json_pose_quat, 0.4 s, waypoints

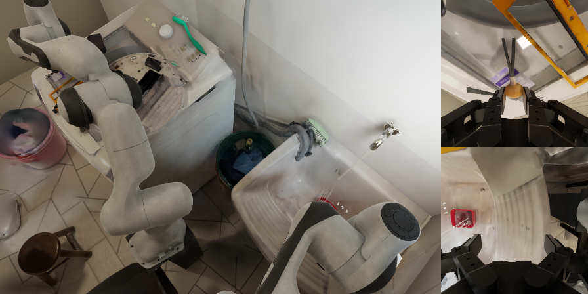R 327 -205 494, -2 -1 -100, -100 -3 2, 85. L 30 1021 432, -23 25 -94, -65 -75 -4, 24. Camera 28 -81 1300, 30 35 -89, 76 -65 0
{"right": {"position": [0.327, -0.205, 0.494], "rotation": [0.011, 0.716, -0.698, -0.005], "gripper": 0.085}, "left": {"position": [0.030, 1.021, 0.432], "rotation": [0.080, -0.924, 0.341, 0.153], "gripper": 0.024}}

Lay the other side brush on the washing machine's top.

{"left": {"position": [0.034, 1.031, 0.403], "rotation": [0.088, -0.920, 0.358, 0.136], "gripper": 0.000}}
